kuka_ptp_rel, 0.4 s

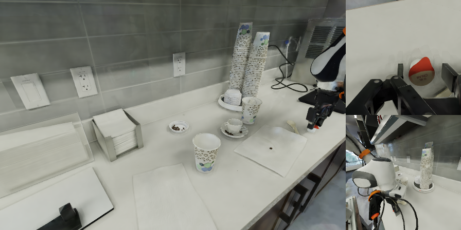R joints -13 6 -33 -148 7 152 -34, 301 -319 34, -1 3 -100, 31 95 2, 56. Camera 231 544 447, 67 -56 -48, -66 -75 -3

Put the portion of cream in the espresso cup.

PTP_REL {A1 -0.13, A2 -0.01, A3 0.12, A4 -0.01, A5 -0.01, A6 0.10, A7 -0.03}
GRIP(56.3)
